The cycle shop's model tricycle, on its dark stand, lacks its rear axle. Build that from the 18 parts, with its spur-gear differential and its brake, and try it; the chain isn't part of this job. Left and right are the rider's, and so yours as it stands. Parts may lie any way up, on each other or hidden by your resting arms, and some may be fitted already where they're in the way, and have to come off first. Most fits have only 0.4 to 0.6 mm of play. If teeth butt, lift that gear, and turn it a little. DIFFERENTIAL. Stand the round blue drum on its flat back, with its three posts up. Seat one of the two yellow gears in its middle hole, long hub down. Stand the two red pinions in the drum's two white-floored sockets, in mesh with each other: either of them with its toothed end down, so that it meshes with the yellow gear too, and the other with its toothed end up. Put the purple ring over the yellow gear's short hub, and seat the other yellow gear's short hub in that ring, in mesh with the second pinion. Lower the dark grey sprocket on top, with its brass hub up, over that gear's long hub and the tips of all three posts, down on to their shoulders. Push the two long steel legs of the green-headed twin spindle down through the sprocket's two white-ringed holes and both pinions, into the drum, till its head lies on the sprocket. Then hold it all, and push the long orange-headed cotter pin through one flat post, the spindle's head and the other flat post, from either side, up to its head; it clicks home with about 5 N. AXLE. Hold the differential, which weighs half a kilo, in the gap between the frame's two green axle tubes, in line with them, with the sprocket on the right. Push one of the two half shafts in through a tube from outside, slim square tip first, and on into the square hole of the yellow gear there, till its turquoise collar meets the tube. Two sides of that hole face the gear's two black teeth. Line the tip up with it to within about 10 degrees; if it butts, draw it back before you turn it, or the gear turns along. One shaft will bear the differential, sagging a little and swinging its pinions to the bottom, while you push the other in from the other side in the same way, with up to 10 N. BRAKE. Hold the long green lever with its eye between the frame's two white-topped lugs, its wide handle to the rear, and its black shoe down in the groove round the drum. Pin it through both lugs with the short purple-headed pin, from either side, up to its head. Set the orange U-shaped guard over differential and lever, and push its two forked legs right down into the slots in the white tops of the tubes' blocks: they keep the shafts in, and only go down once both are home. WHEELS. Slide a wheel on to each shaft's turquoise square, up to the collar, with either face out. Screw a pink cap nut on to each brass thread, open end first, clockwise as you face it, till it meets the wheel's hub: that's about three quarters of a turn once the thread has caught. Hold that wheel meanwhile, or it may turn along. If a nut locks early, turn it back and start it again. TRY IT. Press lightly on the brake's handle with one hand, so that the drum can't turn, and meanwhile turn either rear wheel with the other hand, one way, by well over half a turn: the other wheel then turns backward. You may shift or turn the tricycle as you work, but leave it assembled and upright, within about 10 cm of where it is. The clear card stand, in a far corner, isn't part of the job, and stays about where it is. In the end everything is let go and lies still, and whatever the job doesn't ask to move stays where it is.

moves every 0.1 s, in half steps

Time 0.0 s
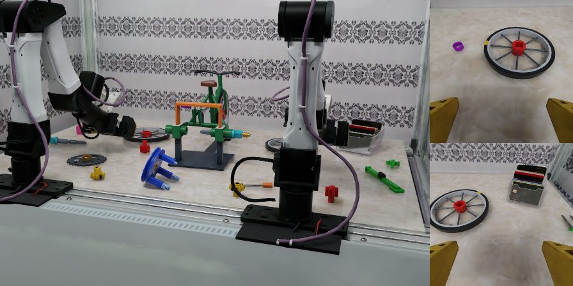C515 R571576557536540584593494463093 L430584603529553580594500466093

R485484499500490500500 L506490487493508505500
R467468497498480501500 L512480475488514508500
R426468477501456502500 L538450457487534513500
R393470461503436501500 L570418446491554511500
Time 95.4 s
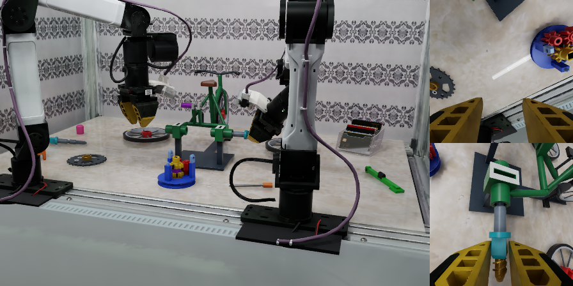C515 R525574549445570545523461589017 L455565541500600499562499422040

hold
L482498517500466500500
L464494530499432498500
L448496539499404498500
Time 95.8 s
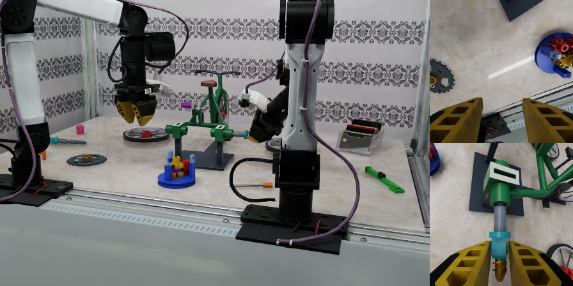C515 R525574549445570545523461589017 L452564543501600499575499434040

L440498542497392499500
L442504539497388499500
L442512541498386501500
L444518540497384499500
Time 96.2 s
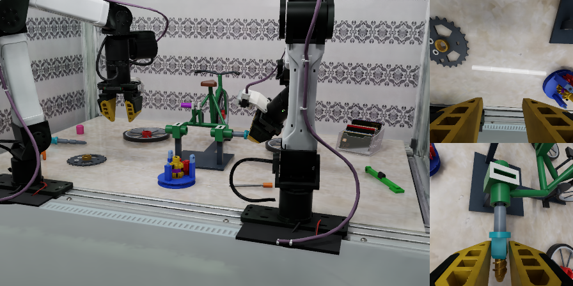C515 R525574549445570545523460589017 L442565550501600499599499485040

L445522542499384498500
L448526546501384497500
L452528551502384495500
L456532556504384494500
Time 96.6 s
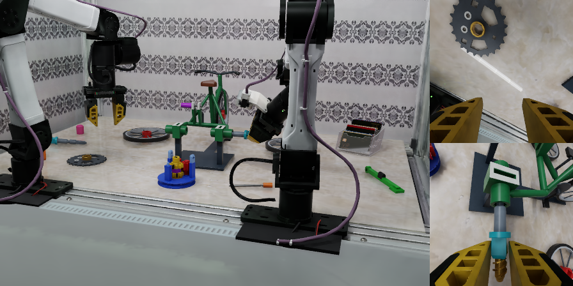C515 R525574549445570545523460589016 L431569555499600496590502543040

L455534558507386495500
L460534554507394495500
L461532552507402495500
L469526545508422497500
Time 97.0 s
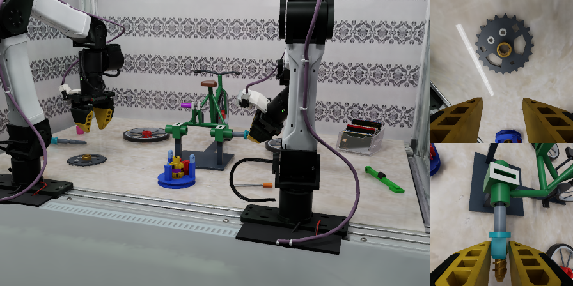C515 R525574549445570545523460589016 L423573561500600497556502583040

L478522539508438497500
L488518532506454498500
L488518527506464498500
L490518525504470499500
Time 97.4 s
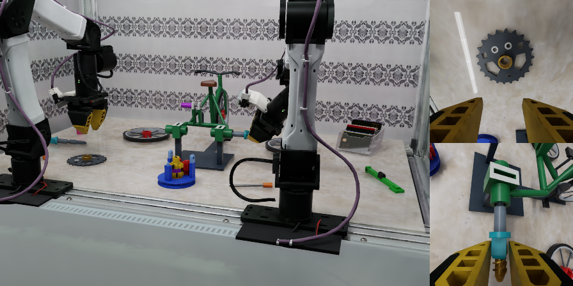C515 R525574549445570545523460589016 L420575564502600499535501594040

L489518523502472499500
L491518524502474499500
L491520524502474499500
L491522522502474499500
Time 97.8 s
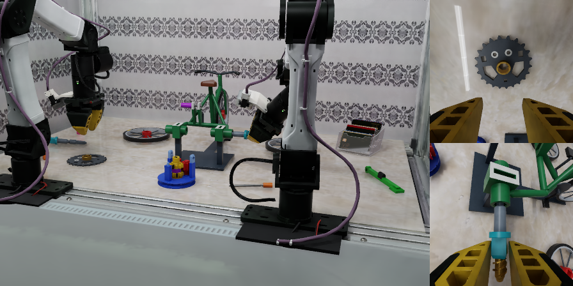C515 R525574549445570545523460589016 L418576565502600500522500597040

L491524522502474499500
L491528522502478499500
L493534523503480501500
L496540518501486502500
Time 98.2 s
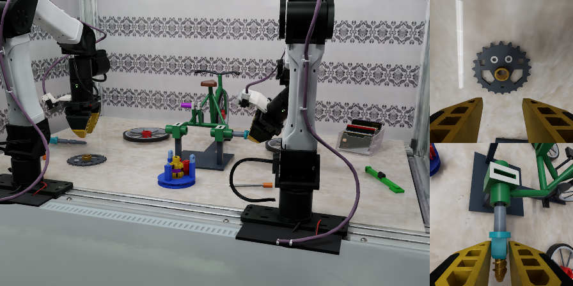C515 R525574549445570545523460589016 L416578566502600500512500599040

L496544514501492502500
L496534514
L497524516
L500514517
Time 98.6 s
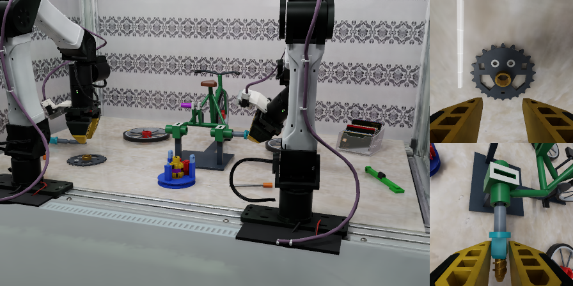C515 R525574549445570545523461589016 L416582566502600499511500599040

L499514515
L498514513
L498514511
L497512510
